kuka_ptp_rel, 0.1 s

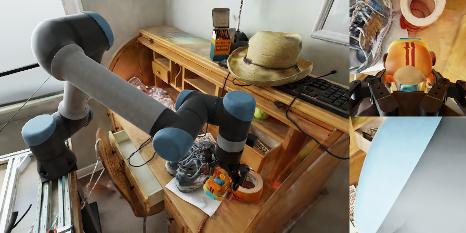R joints -238 -61 82 -111 -90 -71, 467 -502 322, 0 1 -100, 22 -97 -1, 70. Camera 121 -761 856, 43 69 -58, 85 -53 0

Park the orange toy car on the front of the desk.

PTP_REL {A1 0.08, A2 -2.80, A3 2.08, A4 0.87, A5 0.00, A6 0.51}
GRIP(30.0)
